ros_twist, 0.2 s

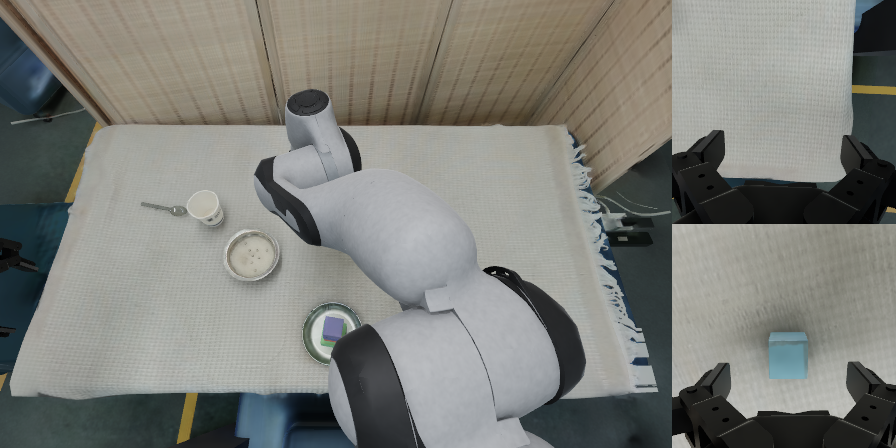R 656 2 74, 0 -1 -100, -98 19 0, 85. L 322 414 318, 2 -2 -100, -100 -3 -2, 85. Camera 240 -74 858, 40 3 -91, 7 -100 0

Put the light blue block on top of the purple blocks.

right_twist: {linear: {x: 0.025, y: 0.011, z: -0.050}, angular: {x: 0.00, y: 0.00, z: 0.00}}
right_gripper: {position: 0.085}
left_twist: {linear: {x: 0.000, y: 0.000, z: 0.000}, angular: {x: 0.00, y: 0.00, z: 0.00}}
left_gripper: {position: 0.085}
